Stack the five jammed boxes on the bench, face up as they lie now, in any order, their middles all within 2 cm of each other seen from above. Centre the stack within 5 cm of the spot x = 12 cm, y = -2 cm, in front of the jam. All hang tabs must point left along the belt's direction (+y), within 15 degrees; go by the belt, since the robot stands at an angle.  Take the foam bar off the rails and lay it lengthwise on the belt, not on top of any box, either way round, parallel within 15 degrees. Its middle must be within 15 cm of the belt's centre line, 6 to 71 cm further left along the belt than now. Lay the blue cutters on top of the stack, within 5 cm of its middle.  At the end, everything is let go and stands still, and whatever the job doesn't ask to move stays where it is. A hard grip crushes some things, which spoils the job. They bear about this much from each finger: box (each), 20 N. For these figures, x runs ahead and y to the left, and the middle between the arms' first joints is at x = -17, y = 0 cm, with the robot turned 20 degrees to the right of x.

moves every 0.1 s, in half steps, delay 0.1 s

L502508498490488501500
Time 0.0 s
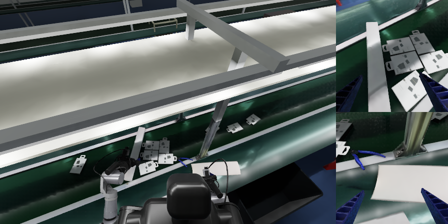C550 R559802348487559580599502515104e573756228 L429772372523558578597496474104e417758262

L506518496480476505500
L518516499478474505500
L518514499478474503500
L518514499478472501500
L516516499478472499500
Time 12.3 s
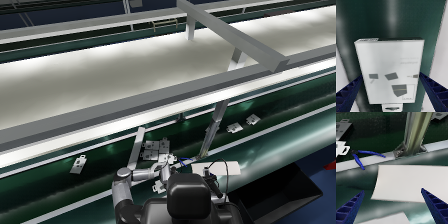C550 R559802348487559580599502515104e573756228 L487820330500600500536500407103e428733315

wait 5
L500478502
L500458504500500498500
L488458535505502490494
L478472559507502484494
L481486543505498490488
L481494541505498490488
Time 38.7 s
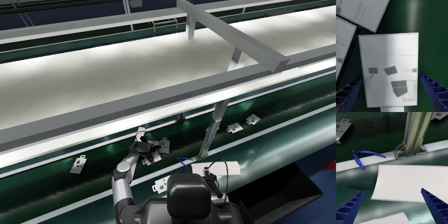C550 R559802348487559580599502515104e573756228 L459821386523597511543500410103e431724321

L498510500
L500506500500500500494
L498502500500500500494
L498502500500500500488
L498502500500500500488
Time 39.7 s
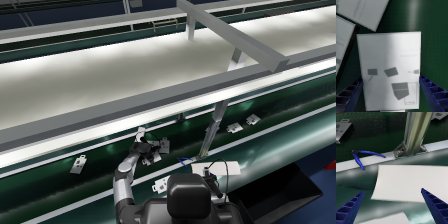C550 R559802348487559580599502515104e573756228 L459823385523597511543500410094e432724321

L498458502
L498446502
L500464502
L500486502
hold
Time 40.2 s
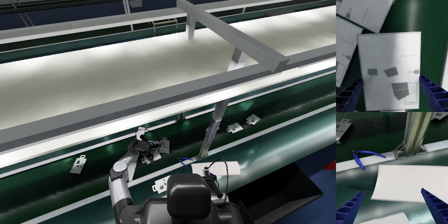C550 R559802348487559580599502515104e573756228 L459815385524597511543500410094e426720321

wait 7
L509498481
L518494461500502500500
L528492442500506498500
L532492434500506498500
L523496453
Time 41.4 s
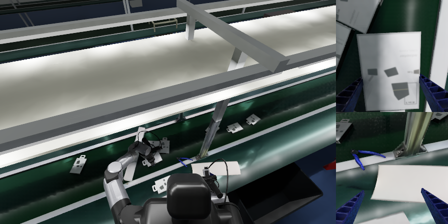C550 R559802348487559580599502515104e573756228 L462812376523597512543501409094e419717318

L527494454
L527490446500502500500
L534492432498506500500
L532492432500506500500
L532490432e477504483
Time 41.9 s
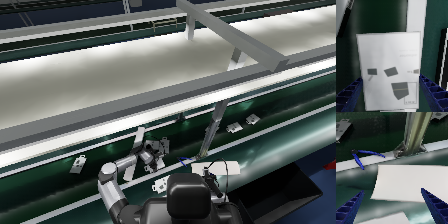C550 R559802348487559580599502515104e573756228 L468810364523597511541501409094e413714315

L534490432498506498500e481508483
L536488432498506498500
L532488434
L532490432500504498500
L530494432498506498500
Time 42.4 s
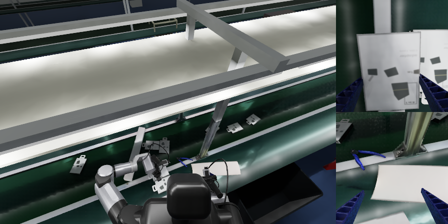C550 R559802348487559580599502515104e573756228 L477807346524596511538501407094e409714312

L530496434
L526496441
L518498465e500516494
L516502471500504500500e502520494
L516504473
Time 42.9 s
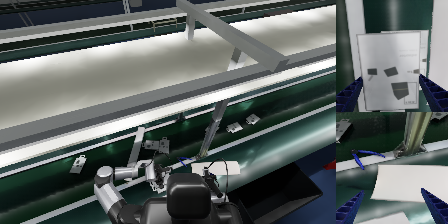C550 R559802348487559580599502515104e573756228 L481806335524597510536500407094e408716311

L518504467
L509502481
L509508485
L507512488
L507512486
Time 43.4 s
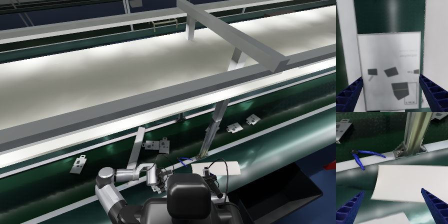C550 R559802348487559580599502515104e573756228 L484808331524597510535501406094e409719311

L504510492
L504512494
L504514496
L504512498
L502510498
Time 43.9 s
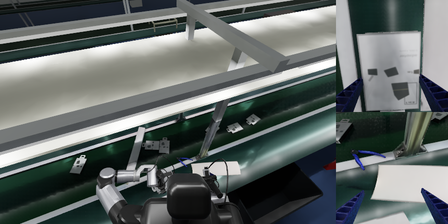C550 R559802348487559580599502515104e573756228 L484810330524597510535501406094e409720311

L502508498
L502504498498502500514
L504502498500502500510
L504500500500500498507
L504500496
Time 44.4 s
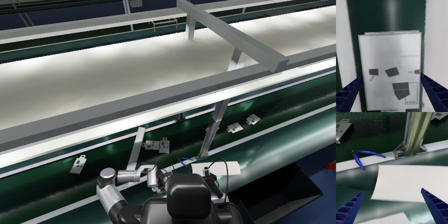C550 R559802348487559580599502515104e573756228 L484811330524597510535501406103e410721311

hold
hold
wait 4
L500478500
L500454502
L500456536502486498500
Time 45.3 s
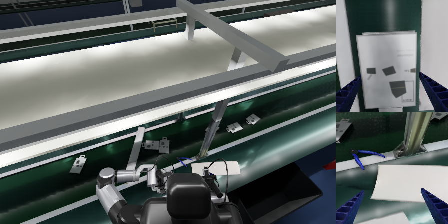C550 R559802348487559580599502515104e573756228 L484807329525597508535499406103e409720311

L502472562504472496500
L499488550504478498500
L501494548502480496500
L500498562502474496500
L500498560504476496500
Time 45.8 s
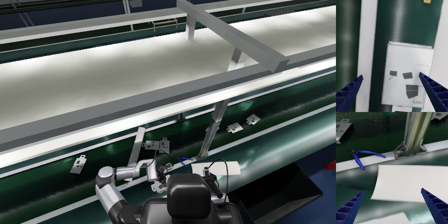C550 R559802348487559580599502515104e573756228 L485804341525596515552500415103e410718312

L502500558504476496500e512518503
L502502568504470496500e518524503
L498504558502474496500
L499504556502476496500
L500504566504470496500
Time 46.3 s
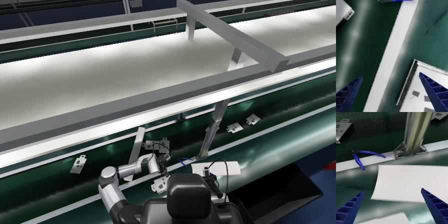C550 R559802348487559580599502515104e573756228 L485804357524594524570500429103e413721313

L500502558504476498500
L500502558504476498500
L502504568504470496500
L500502558504476496500
L500502560504476498500
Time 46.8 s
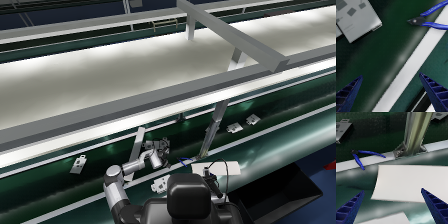C550 R559802348487559580599502515104e573756228 L485805373520592533586500449103e421724316

L500504568506472498500
L500502558504476498500e535516510
L498506558504474498500e540518508
L500510564504472498500
L499510554504476498500
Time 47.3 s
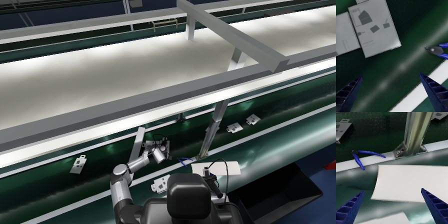C550 R559802348487559580599502515104e573756228 L485807389512591540596500470103e430727319

L497508548504480500500
L498512540504482500500
L500508534504484500500
L499506522502490500500
L501506518502492500500
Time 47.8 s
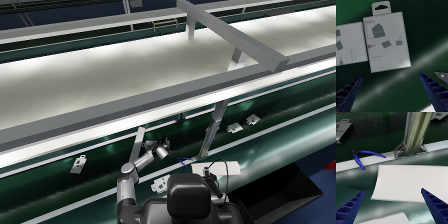C550 R559802348487559580599502515104e573756228 L485809398507590544599500484103e439728321

L501508518502492500500
L501508514502492500500
L499506512502494500500
L500506508500496500500
L502508506500494500500
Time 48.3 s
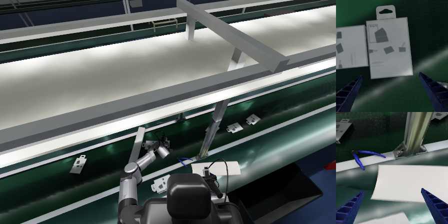C550 R559802348487559580599502515104e573756228 L484812401504589545600500490103e444729322

L502510506502494500500
L502508506
L500506502
hold
hold
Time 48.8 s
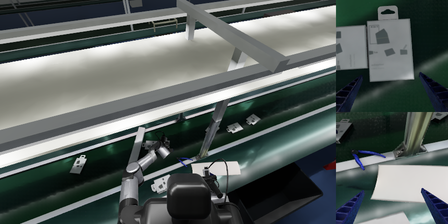C550 R559802348487559580599502515104e573756228 L485813402503589546600500493103e447730322

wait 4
L500518502500496500500
L500538504
L498542500
L494540498
L496526500
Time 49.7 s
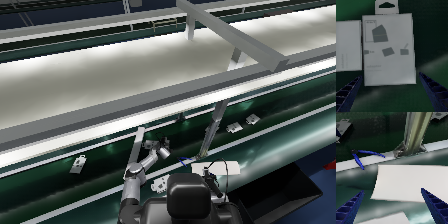C550 R559802348487559580599502515104e573756228 L485821402503589546600500494103e451732321

L496516498
L496506500500498500494
L500504498500500498494
L500502500500500498488
L498500500500500500488
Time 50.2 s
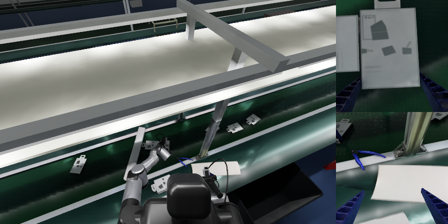C550 R559802348487559580599502515104e573756228 L485823402503589546600500494097e452733320

L498498502500500500488
L498500502500500500494
L498500500500500500494
L498488500500500500494
L500478500500500500504
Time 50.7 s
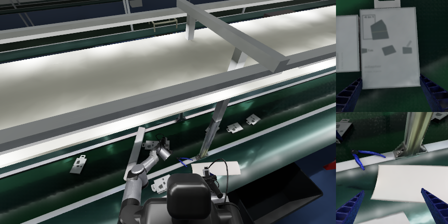C550 R559802348487559580599502515104e573756228 L485822402503589546600500494095e451732320

L502460502
L504446502
L504462504
L506486502
hold
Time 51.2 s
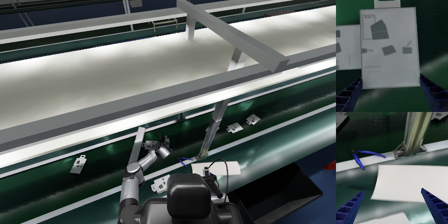C550 R559802348487559580599502515104e573756228 L484814402502589546600500494095e447730322

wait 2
L503486484500482500500
L506474470500466500500
L512476461500466500500
L511482457500464500500
L513486451500464500500
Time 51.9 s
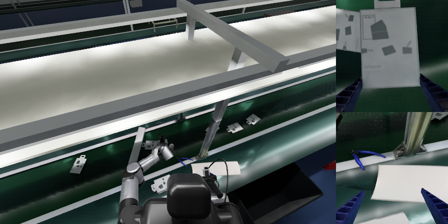C550 R559802348487559580599502515104e573756228 L485810395489589545597500523095e447730321

L515488449500464500500
L513490451500464500500
L513492451500464500500
L513492449500464500500
L513492449500462498500
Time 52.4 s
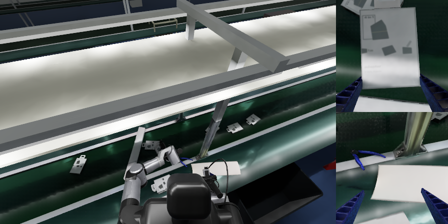C550 R559802348487559580599502515104e573756228 L487807382474588539584500555095e452732320

L513492451500462498500
L511494451498462500500
L511494449498464500500
L509494450500462500500
L511494451500462500500e524488503
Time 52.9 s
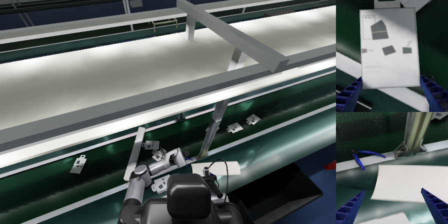C550 R559802348487559580599502515104e573756228 L489805370464589528561500579095e458734319

L511494449500462500500e522482507
L505488456502464502500
L509492452500464502500
L511494449498462500500
L511494451500462500500
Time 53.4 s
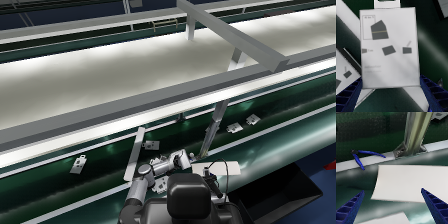C550 R559802348487559580599502515104e573756228 L492803355456589511526500597095e463731320

L505492456502462502500
L505494454500462502500
L505494456500462502500
L505496454500462502500
L505498456500466502500
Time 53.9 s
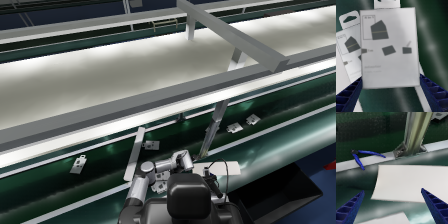C550 R559802348487559580599502515104e573756228 L495802342455589495489501599095e465727322

L504500464500472500500
L504502472502478500500
L501508478500480500500
L501510480498484500500e502486506
L503510484498486500500e501478508
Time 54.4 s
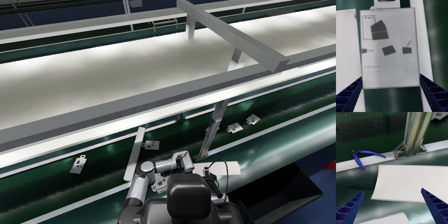C550 R559802348487559580599502515104e573756228 L496803334457589484468502595095e465726322

L496504500502494502500
L496508502
L498512502
L500514500e508480506
L500514498e509474509
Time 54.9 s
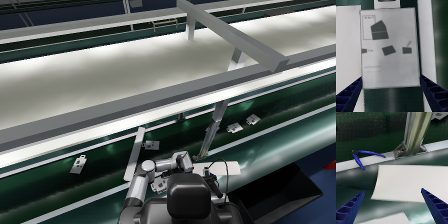C550 R559802348487559580599502515104e573756228 L497805333458589483466502594095e465723323

L494506508
L496506504
L498504502502498500514
L500502500500500500509e504490502
L500502498500500500507e504490502
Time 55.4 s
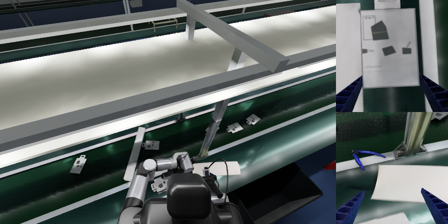C550 R559802348487559580599502515104e573756228 L496806334457589483465501594102e466721324

L498500504
hold
hold
hold
hold
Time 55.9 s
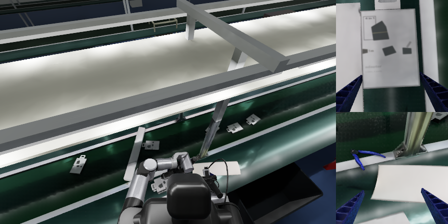C550 R559802348487559580599502515104e573756228 L496806334457589484465500594103e466719325

hold
hold
L500478500
L500456500
L477458515502490496500
L452474527504480492500e431458522
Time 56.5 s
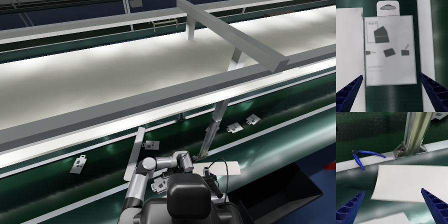C550 R559802348487559580599502515104e573756228 L494800335458589483463500593103e462716326

L461488522502484494500e449462515
L459494521504486494500
L448498527505480490500
L440500530504478492500
L446502527504478492500
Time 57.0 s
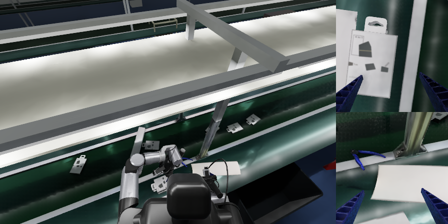C550 R559802348487559580599502515104e573756228 L481798342468593480446500584103e446710328

L442502530504476492500
L442502530506478492500
L446504529507478490500
L442504528506476492500
L444504529506478492500
